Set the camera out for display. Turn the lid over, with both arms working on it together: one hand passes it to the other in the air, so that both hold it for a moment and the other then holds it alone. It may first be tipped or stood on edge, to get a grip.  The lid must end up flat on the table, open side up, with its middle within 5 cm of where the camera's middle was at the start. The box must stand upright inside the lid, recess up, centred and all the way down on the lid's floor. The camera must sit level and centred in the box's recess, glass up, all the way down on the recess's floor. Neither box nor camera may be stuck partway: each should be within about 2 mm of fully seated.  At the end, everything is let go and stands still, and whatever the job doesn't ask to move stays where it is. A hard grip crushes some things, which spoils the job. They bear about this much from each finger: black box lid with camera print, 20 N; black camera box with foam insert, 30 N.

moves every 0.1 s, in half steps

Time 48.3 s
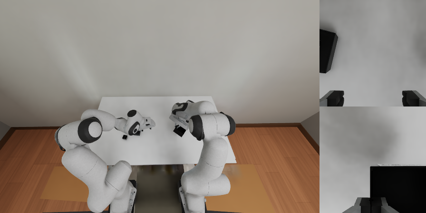C552 R545763396465588468581512443002e566634327 L476757386530595506595469510068e412633315

R509496475520480488500 L431512487502512514500
R511496475522478487500 L427512487502514514500
R513496473524476487500 L415516486504518517500
R511496477519482490500 L433512490504514513500
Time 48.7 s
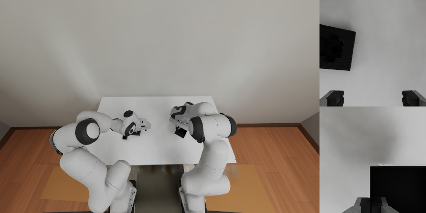C552 R546764392473592472587511453002e564631324 L465760384525597504597475504068e410632312

R509494475520480488500 L427514489504514515500
R513494475522478489500 L423516487502514514500
R513496473524476487500 L411520485502516518500
R509496479519482490500 L431514491504512515500
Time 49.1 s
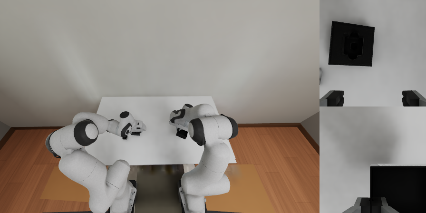C552 R548764389481596478592510463002e563629320 L454762381519598501598481498068e409631309

R509494477520482488500 L427516491504514515500
R511494475522478489500 L423516489504516517500
R513494473524476487500 L411518487502518518500
R511494479519482490500 L429514491502514514500
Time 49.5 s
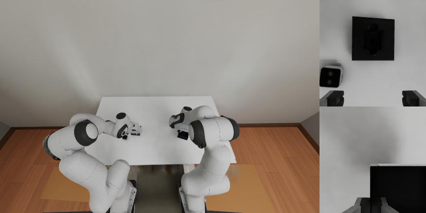C552 R550765385489598484596507473002e562627317 L443765379512599500599488492068e409630307

R509492477519482490500 L431512491503512512500
R508492481517482490500 L436512492504512513500
R510492483517482490500 L436514492503514512500
R508492485517484492500 L440512493503512512500
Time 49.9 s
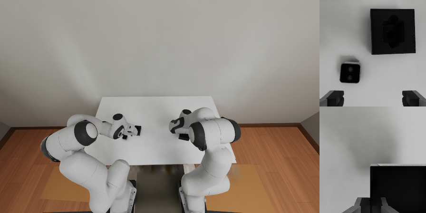C552 R552765382495599490598504482002e562625314 L434767377507600499599493487068e409629306

R506490487515488494500 L450510494503512510500
R503490492513490496500 L466506498503508508500
R503490494511492495500 L472504501503508508500
R502490496510494497500 L475502503503508506500
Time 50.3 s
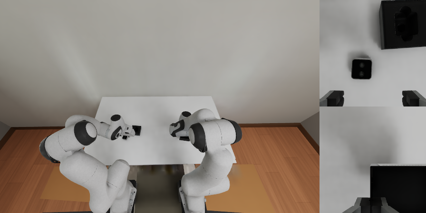C552 R552765380498600494599502487002e562624312 L429768376505600498599495484068e408630306

R502492498508494497500 L475502503503508506500
R500492498508496497500 L475504503503508506500
R500492498508494497500 L475504503503506506500
R500490498510496497500 L475504503503506506500
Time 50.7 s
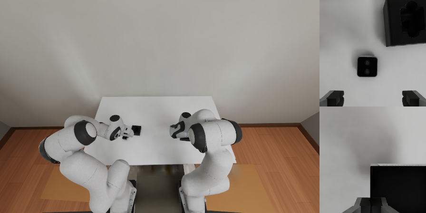C552 R553765379499600496600501491002e562624312 L426769375503600498598497482068e408629305

R500490498508498497500 L481502506503506506500
R498490500508500499500 L487500506505506507500
R498490502506502499500 L493500509505504505500
R496490503 L495498509505504505500
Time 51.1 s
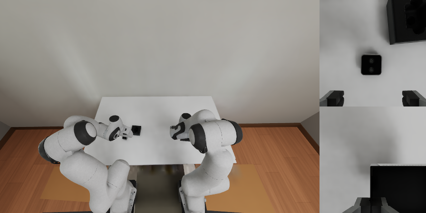C552 R553765379500600498600500492002e562624311 L424769374502600498598498481068e408629305

R498490504 L499498510504504502500
R498492504 L499498510504504502500
R498494502 L499498510
L499498510
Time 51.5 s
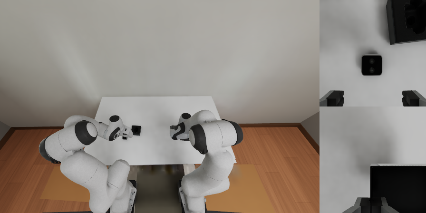C552 R553764379500600500600500491002e561623310 L424769375501600498598499480068e409629306

L499498510
L499500506
hold
hold
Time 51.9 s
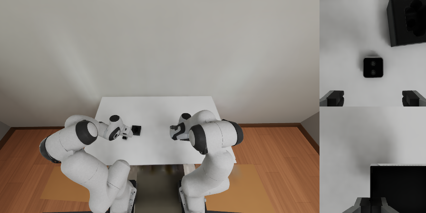C552 R553764379500600500600500491002e561623310 L423769376500600500598500479068e409629306

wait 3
L503514506
L504524513
L507544523
L514556530
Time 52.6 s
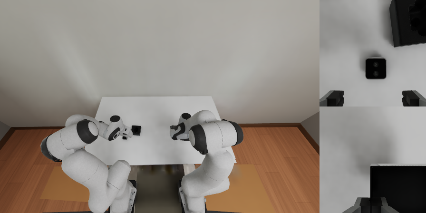C552 R553764379500600500600500491002e561623310 L423771377498600500598502479068e409630308

L516564534
L517554528499496494500
L513550522499496494500
L508544515499496494500
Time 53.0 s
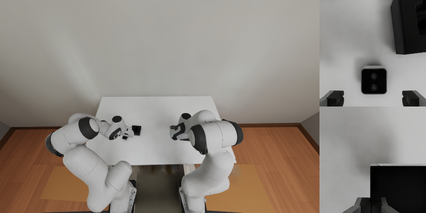C552 R553764379500600500600500491002e561623310 L424777380499600500598501479068e406635314

L504540513
L505536511
L507534511
L507526511
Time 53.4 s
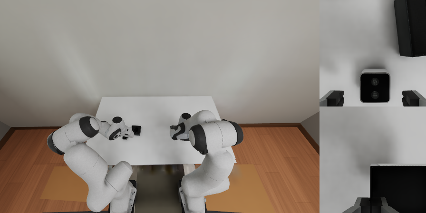C552 R553764379500600500600500491002e561623310 L424781380499600500598501480068e404638317

L507526509
L507526509
L505528507
L507524507
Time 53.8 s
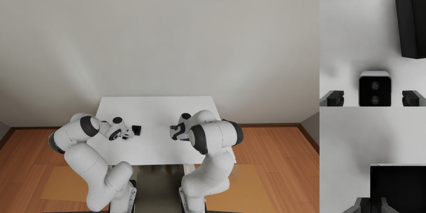C552 R553764379500600500600500491002e561623310 L424783380499600500598501480068e404640319

L507520507
L507516507
L505512507
L505512507
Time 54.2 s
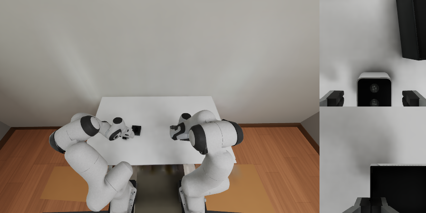C552 R553764379500600500600500491002e561623310 L424784381500600500598500480068e404641320

L505510505
L503508504
L504506502
hold
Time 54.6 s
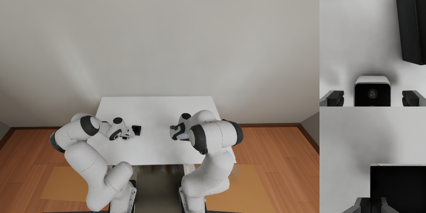C552 R553764379500600500600500491002e561623310 L425785381501600499598499481068e403642321

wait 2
L498496500
L498496500
L498496498
L498496498
L498496498
L498496498
L498496498
L498496498
L498496498
L498496498
L498496498
L498496498
L498496498
hold
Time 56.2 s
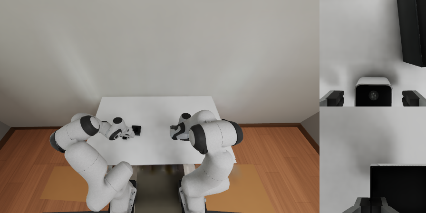C552 R553764379500600500600500491002e561623310 L425785382501600500598499481068e403642321

L500500496
L502500496
L502500496
hold
L500500498500500500470
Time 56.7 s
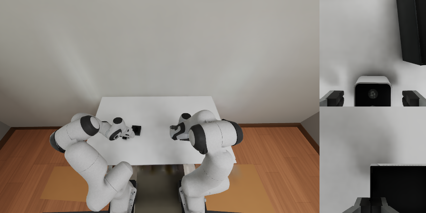C552 R553764379500600500600500491002e561623310 L425785381501600500598499481062e403642321

L500500500500500500470
L500500500500500500483
hold
hold
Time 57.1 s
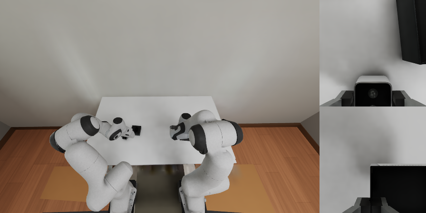C552 R553764379500600500600500491002e561623310 L425785381501600500598499480041e403642320

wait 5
L500492502
L500484502
R496500500 L500466502
R492500499 L502448500
R462502499 L500434498
R433502502500504500500 L497428492
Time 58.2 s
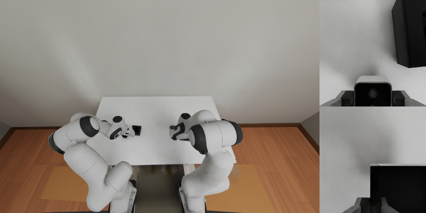C552 R551764379500600500600500491002e561623310 L426780383501600501598499481042e404639318

R431504502 L494442487
R415506502 L484454486
R411508501498506500500 L478466485496502501500
R403508502498508500500 L471472486
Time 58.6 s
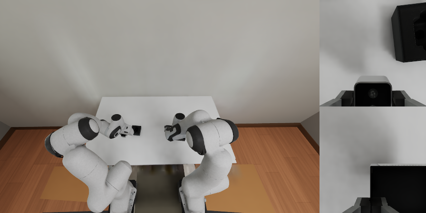C552 R539764380499600501599501490002e558624311 L423773382500600502598501480042e407634312

R427506501498506498500 L477480487
R425506501498506498500 L469484488496504498500
R423506501498506498500 L461488487496504498500
R411506501496508498500 L451488488496504498500
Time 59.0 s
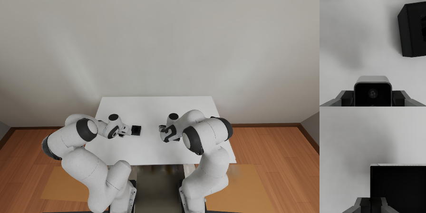C552 R528765380499600501599501487002e554625312 L418772381499600502598501479042e406633310

R430506499496506498500 L461490489
R424506499496506498500 L459490491
R421506500498506498500 L459488493496504498500
R411506501498506498500 L452488494496504498500
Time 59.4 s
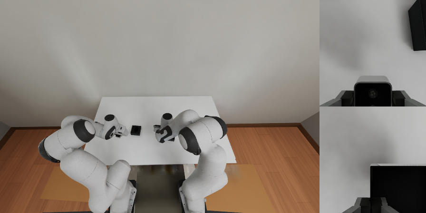C552 R517766380499600501599501485002e550627314 L412771380500600502598501478042e404633308

R429506501498506498500 L462488495
R423506501496506498500 L458488497496504500500
R421506500496506498500 L456488499
R409506501496508498500 L450488500496504498500
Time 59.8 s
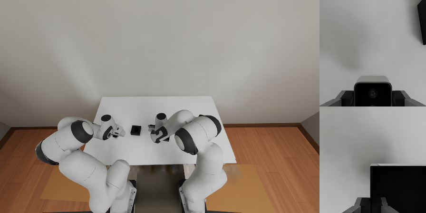C552 R505766380499600501599501483002e545629315 L406771379499600501597501476042e403632306

R427506501498506498500 L460488501
R423506501498506498500 L456488501496504498500
R421506500499506496500 L454490500
R411506501499506496500 L448488500
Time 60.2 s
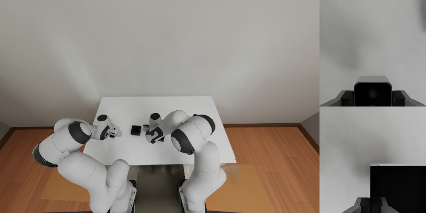C552 R494767380499600501598501481002e541631317 L399770378499600501597501475042e402632304

R427504501499506496500 L460490501
R423506503498506498500 L458490501499504496500
R419506502498506498500 L456492501499504496500
R409506503499506496500 L450492500497504496500
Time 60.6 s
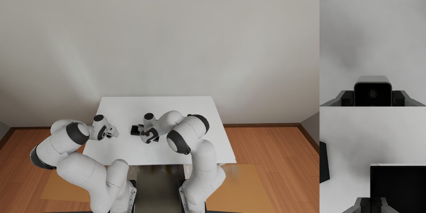C552 R482767381499600501598502479002e536634318 L392769378498600501596502474042e400632302

R427504501499506496500 L460494501497504496500
R421504500499506496500 L455494503497504496500
R417504502499506496500 L455496503497504496500
R409504503499506496500 L449496502497504494500
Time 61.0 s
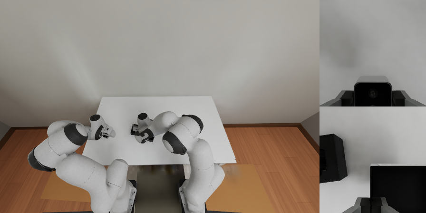C552 R471768381499600500597501476002e531638319 L386768377497600500596503472042e399632300

R427504503499506496500 L459498503499502494500
R421504502500506498500 L455500503499502494500
R417506502500506498500 L453502502499502492500
R407504503500506496500 L447502502499504492500
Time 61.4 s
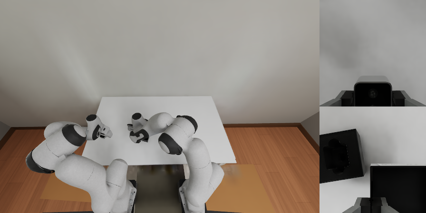C552 R460769381499600500597502474002e526642320 L379767376497600501595504471042e398632299

R425502501499504496500 L457504503499502492500
R419502502499506496500 L455506505499502492500
R415504504500506496500 L455508505497502490500
R405502504500506496500 L449508506497504490500
